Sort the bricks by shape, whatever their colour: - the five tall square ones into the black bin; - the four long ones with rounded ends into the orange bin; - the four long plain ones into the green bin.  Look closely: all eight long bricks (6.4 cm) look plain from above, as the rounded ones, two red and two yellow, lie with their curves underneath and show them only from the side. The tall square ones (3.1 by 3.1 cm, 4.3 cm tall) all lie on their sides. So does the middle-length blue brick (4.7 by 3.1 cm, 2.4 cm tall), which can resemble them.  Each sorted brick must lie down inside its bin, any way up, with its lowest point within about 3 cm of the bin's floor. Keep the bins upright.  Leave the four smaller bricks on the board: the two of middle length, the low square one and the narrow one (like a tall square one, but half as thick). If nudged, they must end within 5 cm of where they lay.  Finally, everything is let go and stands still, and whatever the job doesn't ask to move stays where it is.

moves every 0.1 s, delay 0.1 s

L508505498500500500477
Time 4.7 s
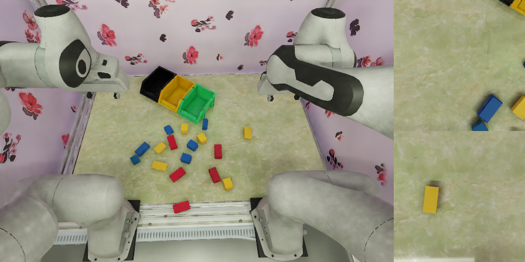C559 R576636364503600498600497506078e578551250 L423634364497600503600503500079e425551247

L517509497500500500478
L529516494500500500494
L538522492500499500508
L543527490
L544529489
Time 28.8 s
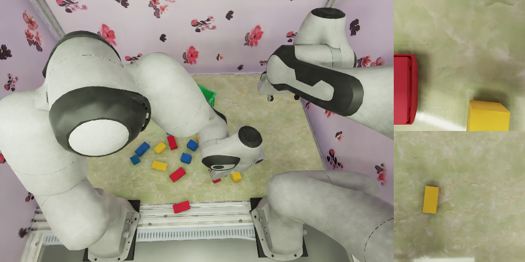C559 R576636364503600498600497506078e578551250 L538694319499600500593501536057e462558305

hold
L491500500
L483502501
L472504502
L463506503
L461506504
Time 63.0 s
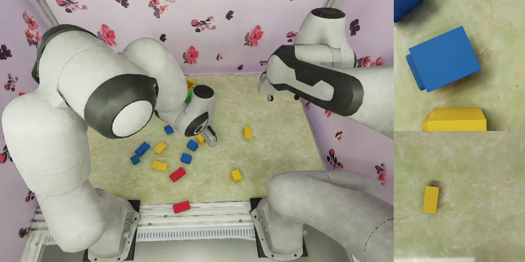C559 R576636364503600498600497506078e578551250 L508701365499600499448500585067e462560312

L505506498
L506501499
L506500499
L506500499
L506507499
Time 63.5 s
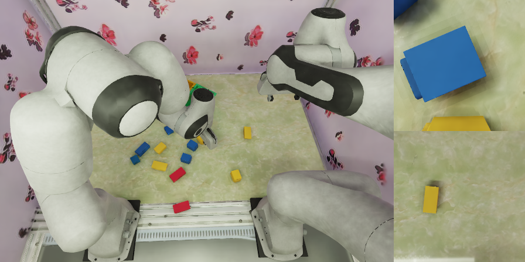C559 R576636364503600498600497506078e578551250 L507703364499600499448500585067e463561313

L504514501
L502517502
L501519503
L501515503
L501510503
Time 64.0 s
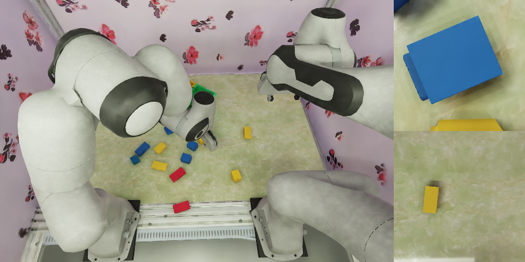C559 R576636364503600498600497506078e578551250 L508707363500600499447500585067e465563314

L501505503500498500460
L501502503500498500460
L501501503500499500474
L500501503500499500483
L500501502500499500483
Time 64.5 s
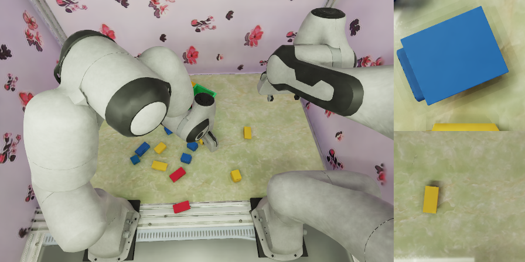C559 R576636364503600498600497506078e578551250 L509708364500600499447500585042e466565315

L500501502500499500483
L498497499
L496493496
L494486493
L492479491
L493468492
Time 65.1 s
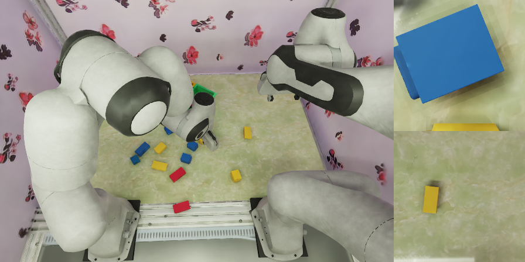C559 R576636364503600498600497506078e578551250 L508708364500600499446500584042e466564315

L493458492
L496451495
L498449499
L496461498
L494474496
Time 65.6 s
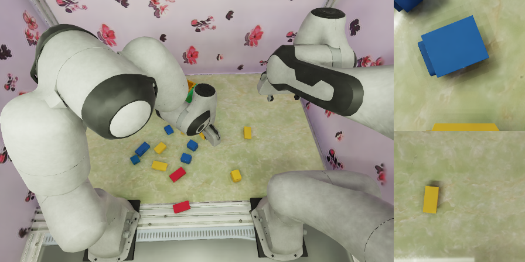C559 R576636364503600498600497506078e578551250 L510697365502600499445502583042e461559311

L492486494500502503490
L491493493500502503490
L492495494
L494495495
L496495497
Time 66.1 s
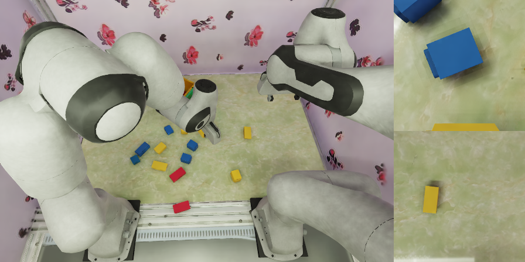C559 R576636364503600498600497506078e578551250 L509693365500600499446501584042e458556308

L498495499
L500497500
hold
hold
L501502501
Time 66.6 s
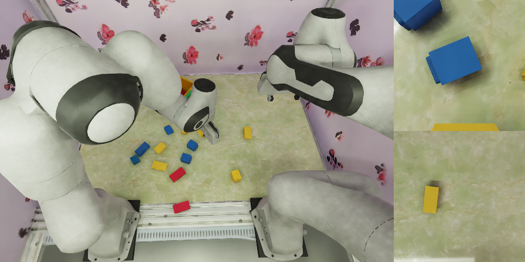C559 R576636364503600498600497506078e578551250 L508691364500600499446501584042e457555307

L501502501
L501502501
L501502501
L501502501
L501502501
L501502501
L501502501
L501502501
L501502501
L501502501
L501502501
L501502501
L501502501
L501501501
L502500501
L502500502
L502500501
hold
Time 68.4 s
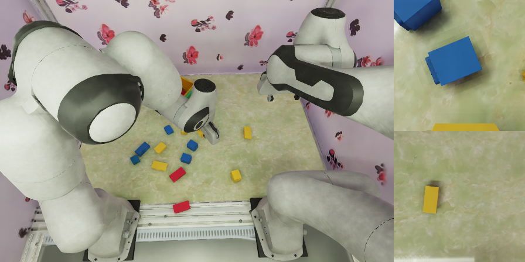C559 R576636364503600498600497506078e578551250 L508692364500600499446501584042e457555307

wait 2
L499493501500502500490
L498485503500504500490
L495480507501506499490
L491476511500507499490
L482474519500509499490
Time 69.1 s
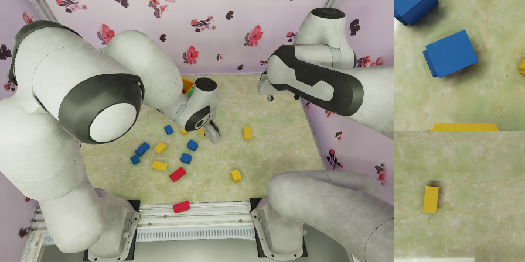C559 R576636364503600498600497506078e578551250 L509691365500600500448500585042e456555307

L475473526501512499490
L470478533501514500490
L468482535501515500490
L468487536501515500490
L470490536501516500490
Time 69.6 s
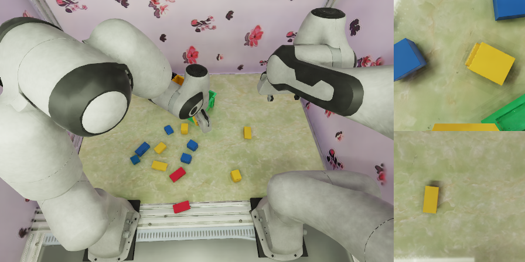C559 R576636364503600498600497506078e578551250 L502685377501600502460499592042e452554309

L471492536501517500490
L472494536501517500490
L473496537502517500490
L473498538501517500490
L474499539501517499490
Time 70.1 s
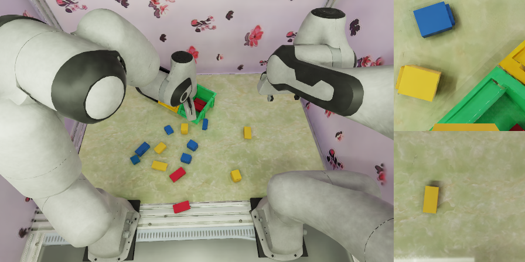C559 R576636364503600498600497506078e578551250 L491682391502600505479496598042e448555313

L475500539501517499490
L477500539501517499490
L479499538501517499490
L480499538501517498490
L480499538501517498490
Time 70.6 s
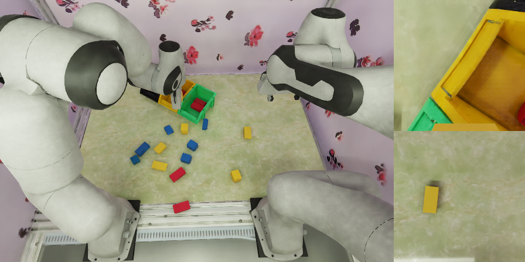C559 R576636364503600498600497506078e578551250 L480682408502600509502491600042e446558320

L479499538501517498490
L479499538500517498490
L479499538500516498490
L480498539501516498490
L480498540501516497490
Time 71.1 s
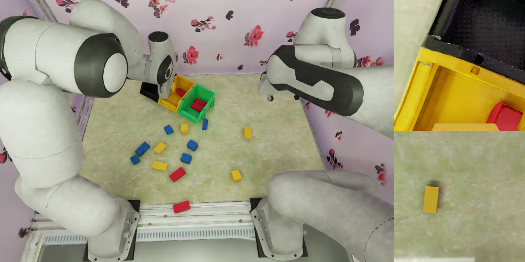C559 R576636364503600498600497506078e578551250 L470682423503599511523488597042e443562327

L481499539501515497490
L481501540501515497490
L481503540501515497490
L484508537501514497490
L488512533501512497490
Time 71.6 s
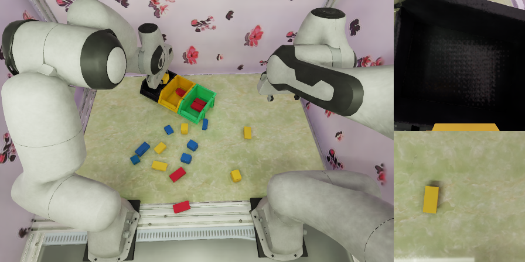C559 R576636364503600498600497506078e578551250 L461682436504599513539486591042e440567334

L494517526500510497490
L499520520500509497490
L504527513500509497490
L506529509501508497490
L506524507502507497490
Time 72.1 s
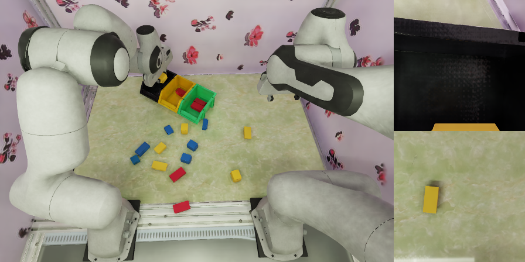C559 R576636364503600498600497506078e578551250 L458691443505599513550486586042e438574342

L506521507502504497490
L505516506502503497490
L505513506501502497490
L505510506501502497490
L504508506502502497490
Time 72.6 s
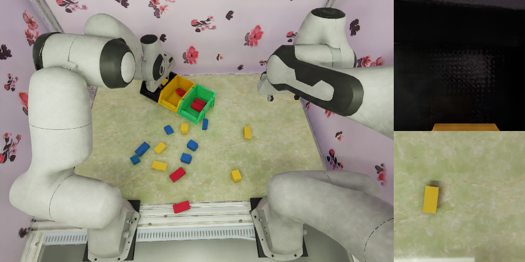C559 R576636364503600498600497506078e578551250 L459701443506599513553486584042e439580346

L504506505502501497490
L504505505502501497490
L504503504501501497490
L504503505501501497490
L504503505502501497490
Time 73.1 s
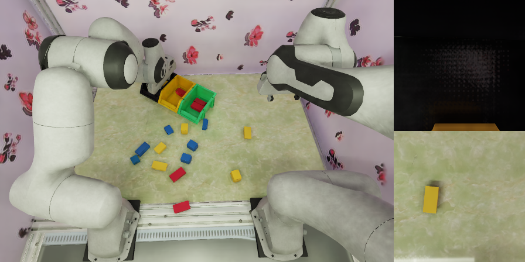C559 R576636364503600498600497506078e578551250 L460704444506599513553486584042e439583348

L504501505502501497490
L503499504502501497490
L503497504501501497490
L503497504501501497490
L502497504501501497490
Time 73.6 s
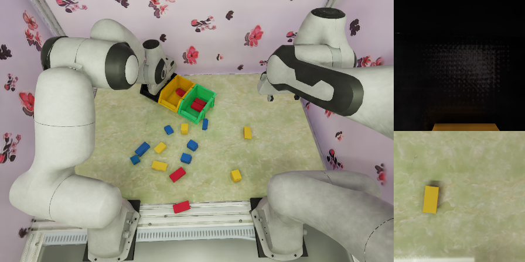C559 R576636364503600498600497506078e578551250 L460706444506599513553486584042e440584349

L502497503501501497490
L502497503501501498514
L501498502501501498508
L500498501501500499507
hold
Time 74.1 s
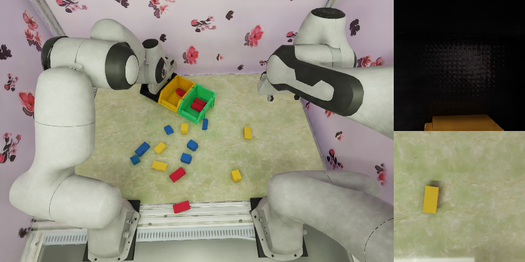C559 R576636364503600498600497506078e578551250 L461705445508599514553484583050e440584349

hold
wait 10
L499490498
L498480497
L495462497500502500500
L491447495499503501500
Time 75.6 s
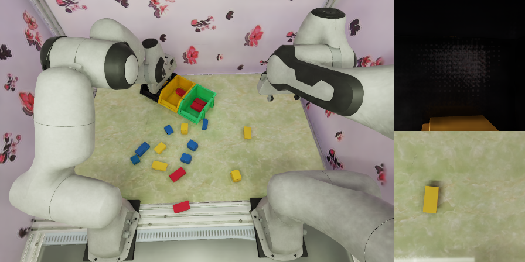C559 R576636364503600498600497506078e578551250 L461703446509598516553482583049e439582347

L491446490498505502500
L492451485497506502500
L495463478497507503519
L497473473497507503519
L501482464498509504510
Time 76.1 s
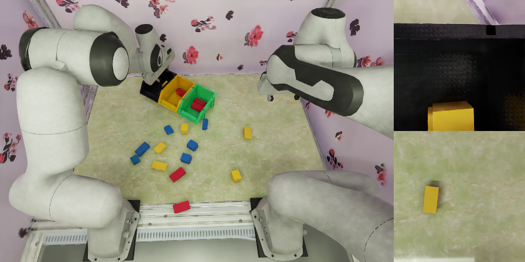C559 R576636364503600498600497506078e578551250 L459688445510598515558482579063e437573341

L504486457498511504500
L507489451498513505500
L509490448499514505500
L509492447500515506500
L509493447500515506500
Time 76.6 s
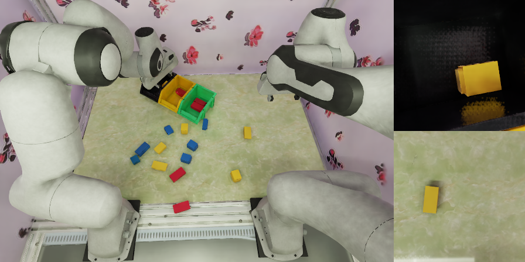C559 R576636364503600498600497506078e578551250 L463685431510599512568485571068e437566334

L508493447500515506500
L508493448500516506500
L508493449501516506500
L508493450501516506500
L508493450501517506500
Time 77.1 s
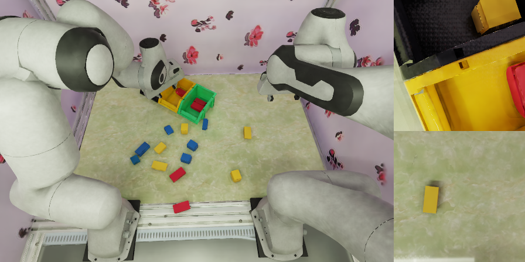C559 R576636364503600498600497506078e578551250 L468686413508599509581488558068e437559326

L508493450500517506500
L508494450500517505500
L508494451500517505500
L508494451501517505500
L508494451501517505500
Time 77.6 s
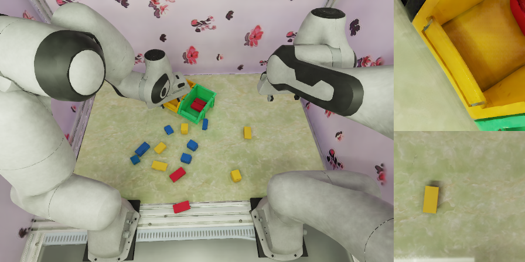C559 R576636364503600498600497506078e578551250 L473686396507600506591491540068e438554318

L508494451501517505500
L508494451501517505500
L508494452501517504500
L508494452501517504500
L508494453501517504500
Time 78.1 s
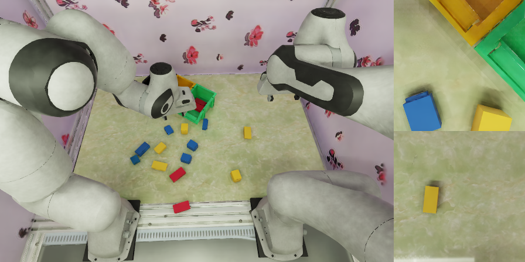C559 R576636364503600498600497506078e578551250 L478686378505600504598494521068e438551310

L508494453501517504500
L508494453501517504500
L508494453501516504500
L508494453501516503500
L508494454501515503500
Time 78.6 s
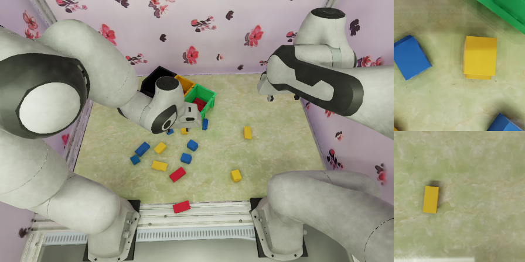C559 R576636364503600498600497506078e578551250 L483687361503600502600497501068e439548302

L508494454501515503500
L509495454501514502500
L506494467501510501500
L505496470501508501500
L504498474500507501500
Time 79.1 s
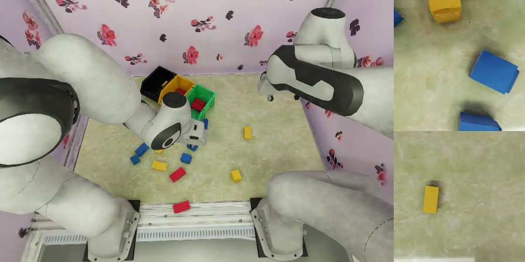C559 R576636364503600498600497506078e578551250 L487687345501600501599500483068e439546294

L504500475500506501500
L504503478500506500500
L503505482501505500500
L502506486501504500500
L502507490500503501500
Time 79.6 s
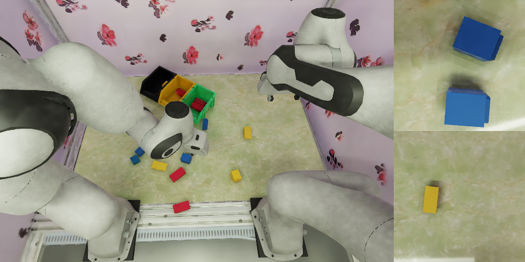C559 R576636364503600498600497506078e578551250 L489688338500600501597500476068e440546292

L502509493500503501500
L503511495500503501500
L503513495500503501500
L503515495499503501500
L502513497
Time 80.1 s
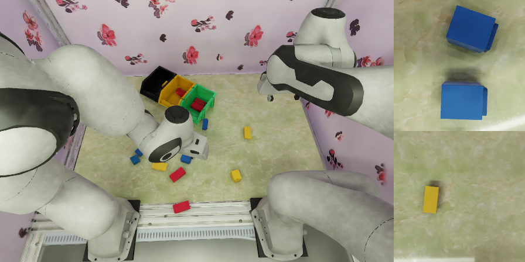C559 R576636364503600498600497506078e578551250 L489690335501600502596500472068e440546293

L501510498
L501507500
L501505501
L501504502
L501504502
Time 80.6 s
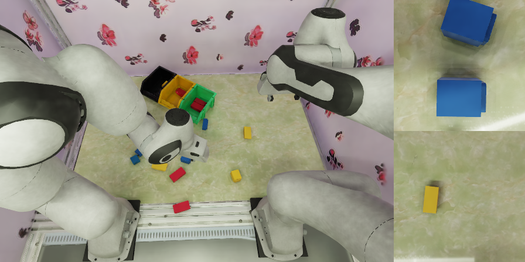C559 R576636364503600498600497506078e578551250 L489692334501600501596500471068e442547296

L501504502
L502504501
L503502501
L503501501
L503500500
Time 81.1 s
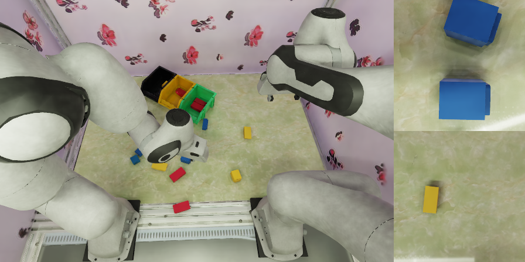C559 R576636364503600498600497506078e578551250 L489693335500600500596500471068e442548297

hold
hold
hold
hold
hold
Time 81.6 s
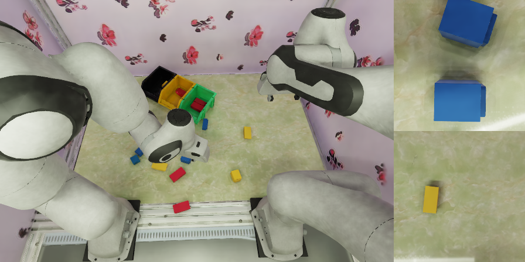C559 R576636364503600498600497506078e578551250 L490693335500600500596500471068e443548298

hold
L500501504
L501503507
L502507509
L504510510
L505515509499501500500
L506519508
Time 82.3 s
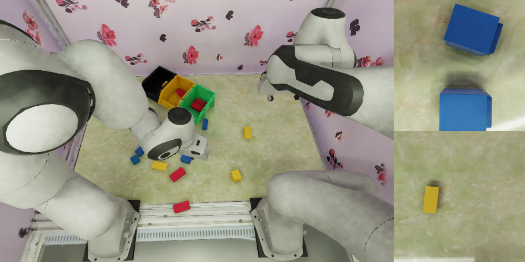C559 R576636364503600498600497506078e578551250 L489694337499600501596501470068e443549300

L506524506
L505528504
L505522503
L505515501
L505508501
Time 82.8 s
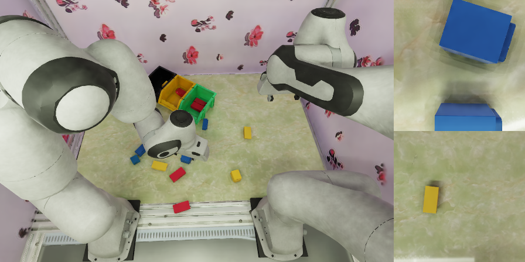C559 R576636364503600498600497506078e578551250 L490701339499600501595501470068e448553309

L504502502
L503500502
L503499502
L502500501
hold
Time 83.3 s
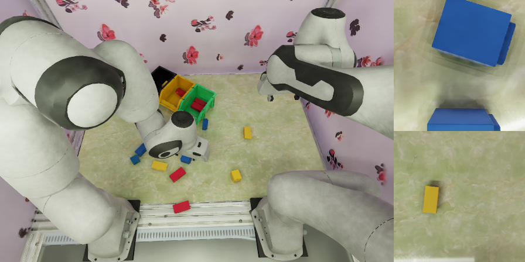C559 R576636364503600498600497506078e578551250 L491703339499600500595501470068e450554310

hold
hold
L500508500
L500514500
L500518500
L501519499
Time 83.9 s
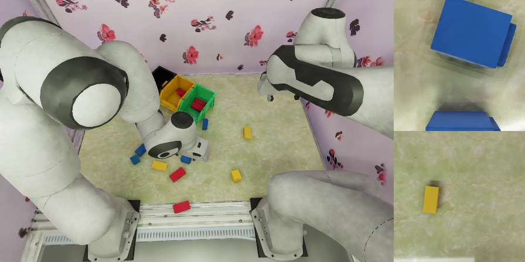C559 R576636364503600498600497506078e578551250 L491705339500600501595501470068e451555312

L501514500
L502508500
L502503501
L501500502
hold
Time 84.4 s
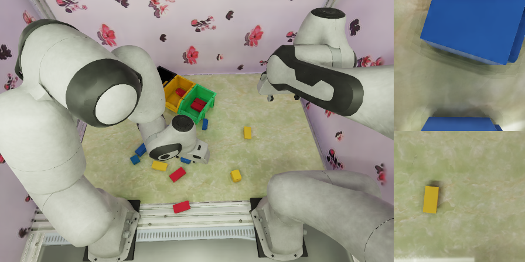C559 R576636364503600498600497506078e578551250 L491708339499600500595501470068e455558314

hold
L500499500500501500460
L500499500500501500460
L500499500500500500473
L500499500500500500483
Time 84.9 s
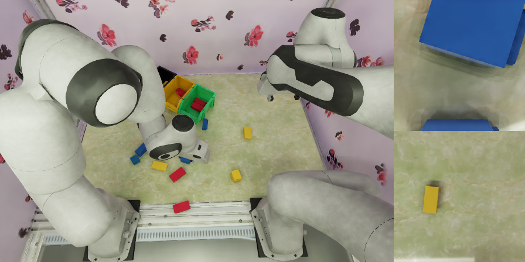C559 R576636364503600498600497506078e578551250 L491708339499600500595501469042e455558314

L500499500500500500483
L500499500500500500483
L500493500
L500488500
L499475501
L498462502
L494451508
